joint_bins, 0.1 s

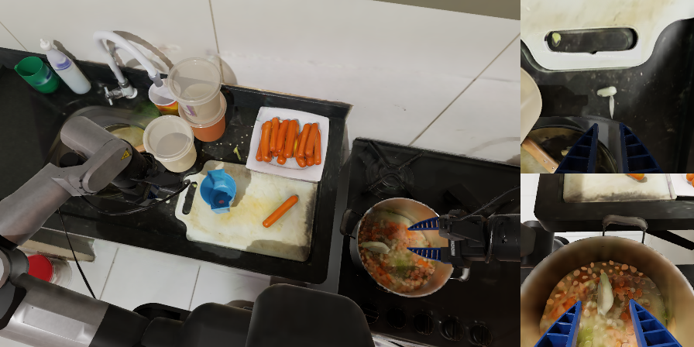R joints 84 -112 -91 -94 32 -82 2, 311 -295 269, 0 64 -76, 100 0 0, 43. L joints 40 118 49 -104 -63 -79 -20, 327 369 213, 1 -8 -100, -100 -1 -1, 19. Camera 117 40 1026, 36 7 -93, 18 -98 0

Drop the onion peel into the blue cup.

128 128 128 128 128 128 128 110 129 128 127 128 128 129 129 46
